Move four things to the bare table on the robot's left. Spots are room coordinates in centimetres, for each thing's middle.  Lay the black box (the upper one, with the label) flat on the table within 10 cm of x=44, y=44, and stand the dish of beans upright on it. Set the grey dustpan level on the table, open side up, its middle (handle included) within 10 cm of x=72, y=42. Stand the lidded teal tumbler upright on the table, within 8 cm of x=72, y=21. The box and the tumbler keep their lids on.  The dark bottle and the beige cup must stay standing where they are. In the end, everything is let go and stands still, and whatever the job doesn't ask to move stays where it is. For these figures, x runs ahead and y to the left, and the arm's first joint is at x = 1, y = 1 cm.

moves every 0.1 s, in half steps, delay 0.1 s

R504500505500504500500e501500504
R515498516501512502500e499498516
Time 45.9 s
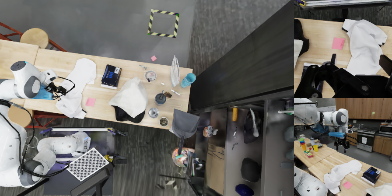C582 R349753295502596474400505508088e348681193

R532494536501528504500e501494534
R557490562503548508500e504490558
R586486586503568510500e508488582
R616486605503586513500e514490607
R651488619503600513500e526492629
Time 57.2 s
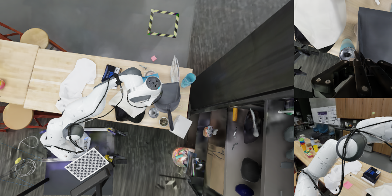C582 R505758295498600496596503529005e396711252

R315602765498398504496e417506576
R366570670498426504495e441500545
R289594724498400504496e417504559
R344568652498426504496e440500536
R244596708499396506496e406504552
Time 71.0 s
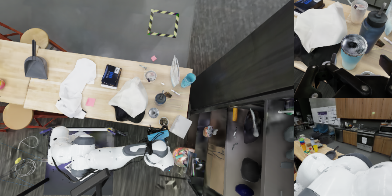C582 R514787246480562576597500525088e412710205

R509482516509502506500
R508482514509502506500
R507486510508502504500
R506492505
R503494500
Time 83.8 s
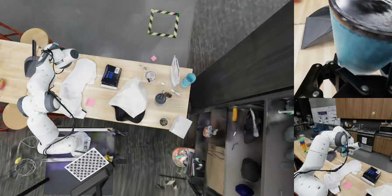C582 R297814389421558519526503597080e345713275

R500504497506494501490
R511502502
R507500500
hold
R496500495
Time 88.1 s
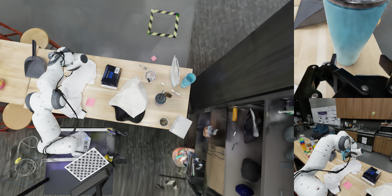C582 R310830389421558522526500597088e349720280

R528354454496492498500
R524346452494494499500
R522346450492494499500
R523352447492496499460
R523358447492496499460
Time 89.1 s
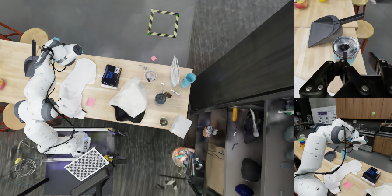C582 R316789388421557522524497597044e350702265

R506500462492496499484
R505494471494498499493
R504490479
R503490488
R501494494
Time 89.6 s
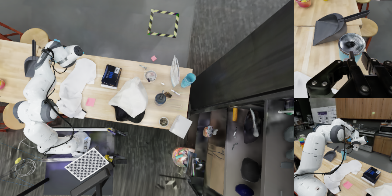C582 R317790383421558518523500597023e351701264

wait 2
R500504503
R499504506
R499504506
R499502506
R499502506
R499502506
R499502506
R499502506
R501504504502498499500e499506506
R508510501504496495500e501504504
R518520494507490490500e502502503
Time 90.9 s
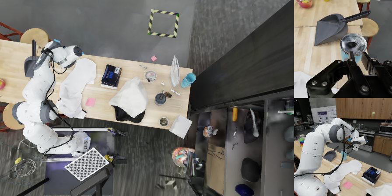C582 R317789382421558518523501597023e351699263

R530532487511484482500e503500500
R544542479518478474500e506498498
R558550473523472470500e508496494
R568556463526464465500e508492491
R579562455530458460500e509488486
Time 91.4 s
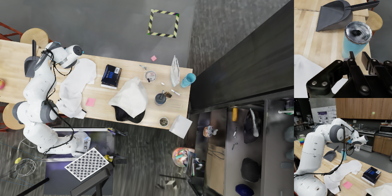C582 R323795379427567513511492599023e351700263

R586564447532450456500e508484481
R593562441534442452500e509482476
R600556434534434452500e508478471
R604550428535426450500e510474467
R609544425532416450500e511470462
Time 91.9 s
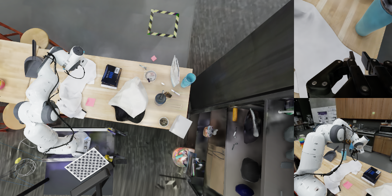C582 R340809371447585505472477593023e353699262

R611538425532408450500e511470459
R611530425528402451500e511468459
R608524427526394452500e510468457
R605518430522388453500e509468456
R600512434517382457500e508468454
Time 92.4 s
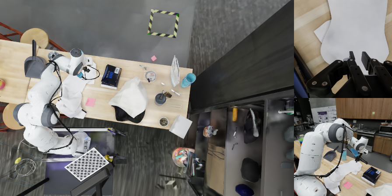C582 R363818359478597496419484557023e355697259

R593506437513378457500e508470454
R585502443508376461500e508470454
R576496447505374464500e506470452
R565494450499372466500e506470452
R555490453496372468500e506472452
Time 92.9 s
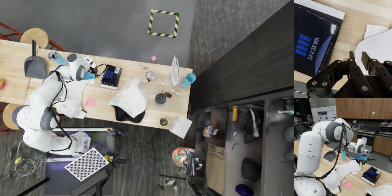C582 R382822350510599496402509484023e356694255

R543488457491372469500e505472454
R532488460488374471500e502472453
R520488464485376474500e502474453
R512488466482380476500e502476456
R503488468480386477500e502476456
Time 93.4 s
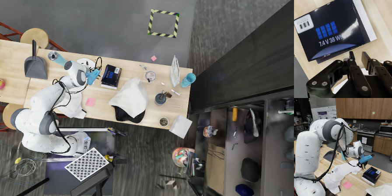C582 R392823344531595503444521420023e358691250

R497488467481392479500e500478457
R491488469481398482500e500478457
R486488468482406483500e498480458
R483488471483414485500e498480461
R479490473485424487500e498482464
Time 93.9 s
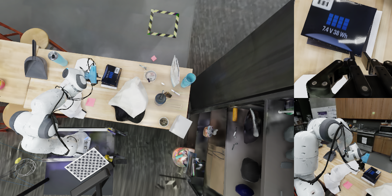C582 R394824339540591513506512401023e358689247

R478490474487434490500e499484466
R479490479488444491500e499484468
R481488482491456494500e498486471
R483486485495468496500e497488472
R487484490497478500500e496488475
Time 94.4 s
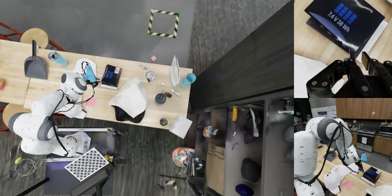C582 R392825336541589518539501408023e358688245

R487484493501484502500
R488484494501488502500
R490484493502490503500
R490486493502492503500
R492486493501494502500
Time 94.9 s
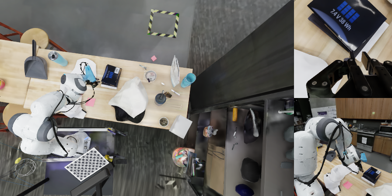C582 R391825336540589520544500410023e358688244

R495490494
R495494496
hold
hold
R501504502
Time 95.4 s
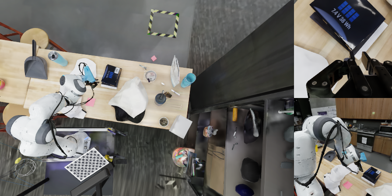C582 R390823335539589521546501411023e358687241

R502504503
R502504503
R501504504
R500504503
R500504503
R500504503
R500504503
R502534509
R503562513
R503580518
R514590522
R524590525
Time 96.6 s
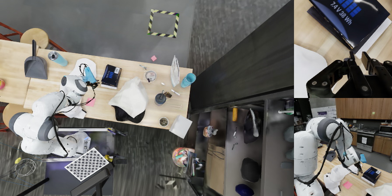C582 R390829334539590520547500412023e359689246

R531566534504504499500
R536544543504506499500
R535522556503510498500
R533508566505514496500
R534502567503518498500
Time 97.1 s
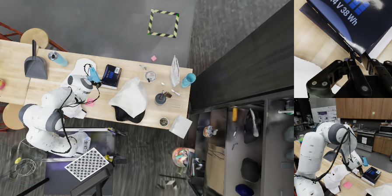C582 R394839339538590520545501411023e363696256

R538502569502520496500
R541502570499518496500
R542504568499518496500
R538504559498514497500
R536504550498512497500
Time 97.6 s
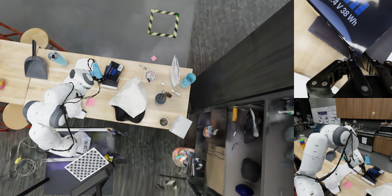C582 R399839349540590517535502406023e364699260

R527504535498508497500
R520504523498506497500
R515504513
R513502510
R512502509
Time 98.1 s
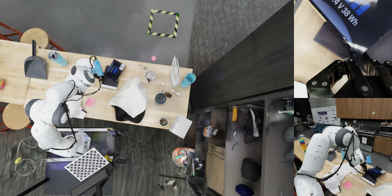C582 R401840353541590516532502405023e365702263

R512502509
R510502507
R509502506
R496476498
R482448493
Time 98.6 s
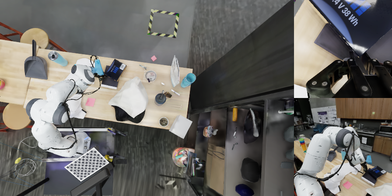C582 R402839354542590514530501405023e365702263

R481406492
R481366492
R485380487
R487414480
R487458470
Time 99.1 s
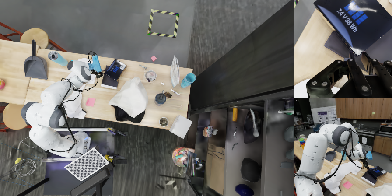C582 R402826357542589514530501405023e364698258

R483488465
R483498468
R483496471
R485492477
R489488483
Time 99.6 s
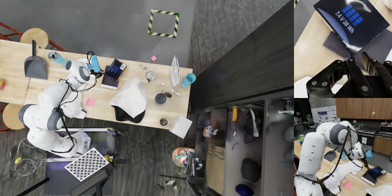C582 R401824355542590514530500405023e363695256

R493490490
R498494497
hold
R499504506
R500506507
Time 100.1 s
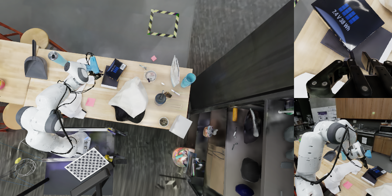C582 R400822352542589514531500405023e362693253

R500506507
R502506506
R502506506
R504506505
R504506505
R504506505
R504504505
